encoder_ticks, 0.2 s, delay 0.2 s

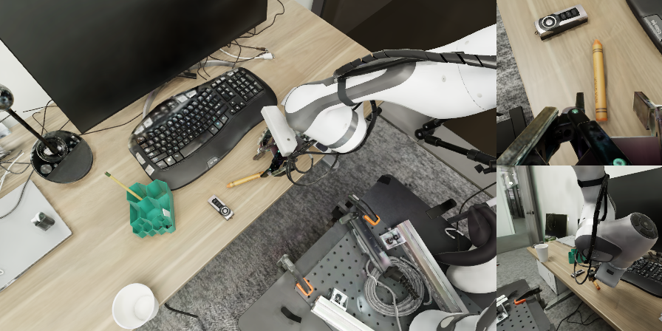R joints -47 42 40 -123 31 156 64, 585 21 56, 19 59 -79, 95 -32 -1, 54. Camera 309 311 857, 34 -30 -89, -64 -77 1
1511,2521,2497,654,2395,3821,2779,54

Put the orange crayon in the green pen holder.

1541,2580,2479,676,2393,3861,2763,54
